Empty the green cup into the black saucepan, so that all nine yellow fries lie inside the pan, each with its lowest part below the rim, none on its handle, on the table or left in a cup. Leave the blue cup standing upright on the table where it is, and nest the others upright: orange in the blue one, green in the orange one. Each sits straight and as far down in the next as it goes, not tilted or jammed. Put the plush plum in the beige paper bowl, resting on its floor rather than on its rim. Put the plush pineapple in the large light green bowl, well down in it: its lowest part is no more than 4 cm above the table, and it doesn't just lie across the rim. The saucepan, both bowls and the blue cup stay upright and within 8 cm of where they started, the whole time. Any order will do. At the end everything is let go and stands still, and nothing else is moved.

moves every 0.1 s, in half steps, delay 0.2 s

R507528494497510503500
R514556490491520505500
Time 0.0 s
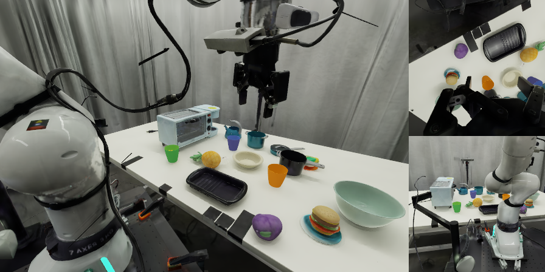C522 R531526355506598519455486588088e414451302

R524602481489528505500
R535640471487530506500
R540664466485528504500
R541674461485526504500
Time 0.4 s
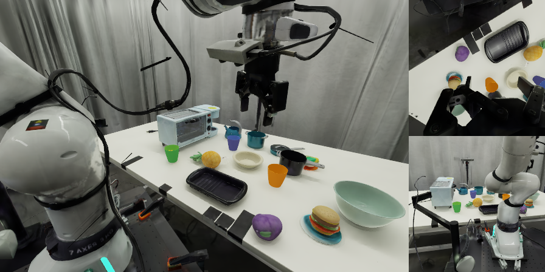C522 R533536354505599516464487592088e419449305

R543674461487526504500
R543670461487526504500
R545668460489526505500
R545666460489526505500
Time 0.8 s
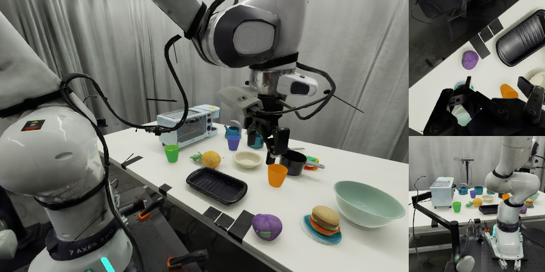C522 R538561350503599510475492597088e432447313

R542652465489526505500
R539640468489528505500
R533602478491528505500
R530570483491526505500
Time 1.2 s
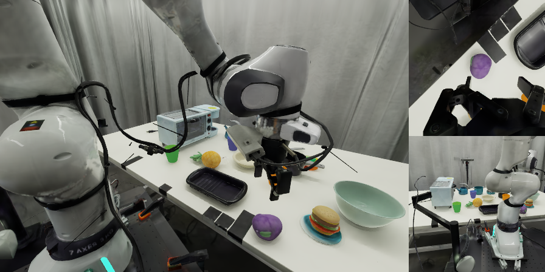C522 R542584345501600503487497599088e449447321

R526534490494520502500
R520512496498512501500
R515500500499508498500
R510496499
